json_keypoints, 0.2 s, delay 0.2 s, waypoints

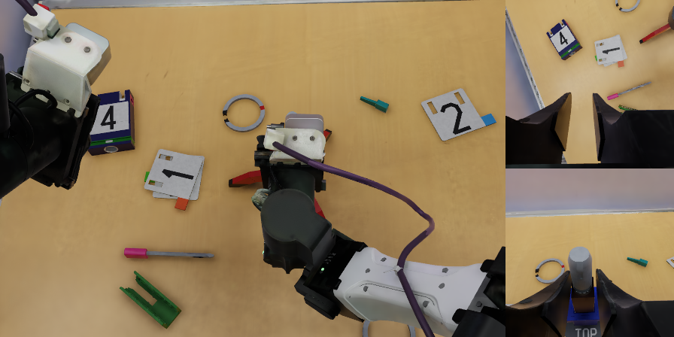R 385 34 174, 100 -1 2, -1 -100 -3, 28. L 296 267 322, 75 -12 -65, -36 -90 -25, 25. Camera 2 -2 854, 43 12 -90, 6 -99 -10
{"right": {"points": [264.6, 34.7, 172.6, 384.7, 58.1, 175.1, 384.4, 9.7, 173.8]}, "left": {"points": [205.3, 281.3, 399.1, 287.5, 246.2, 315.9, 303.8, 286.9, 327.1]}}

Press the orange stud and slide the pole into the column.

{"right": {"points": [264.5, 35.1, 165.7, 384.3, 60.3, 166.6, 384.8, 12.0, 165.7]}, "left": {"points": [205.0, 280.6, 398.7, 287.1, 244.7, 315.6, 303.8, 286.4, 327.0]}}
